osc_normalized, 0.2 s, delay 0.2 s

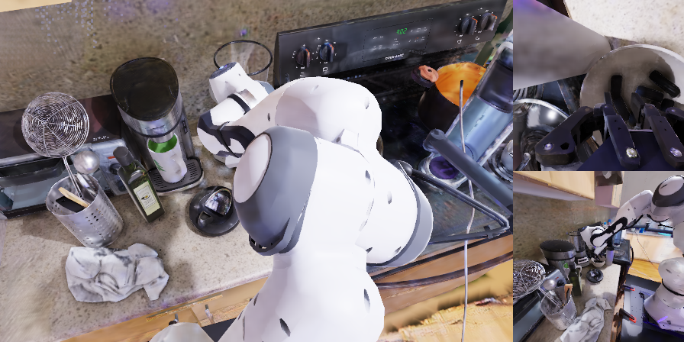R 477 -284 84, -31 -32 -90, 40 81 -42, 31. Camera -12 -60 832, 57 -18 -80, -31 -95 0

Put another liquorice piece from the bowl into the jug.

[-0.016, -0.020, -0.052, -0.007, 0.004, 0.000, 0.31]
